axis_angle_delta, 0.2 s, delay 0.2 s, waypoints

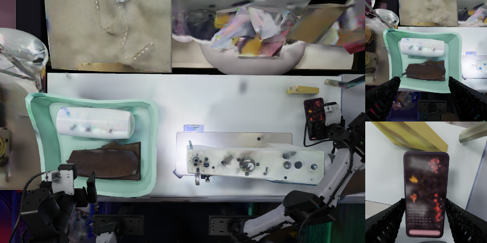R 435 -548 56, 32 7 -95, 19 -98 0, 76. L 275 289 316, 49 2 -87, 0 -100 -2, 94. Camera 462 -12 1098, -3 -1 -100, 1 -100 1

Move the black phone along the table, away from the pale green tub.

right position: -0.7 -0.5 -4.1; rotation: 0.10 0.99 0.04 2.5; gripper: 3.5
left position: 0.0 0.0 0.0
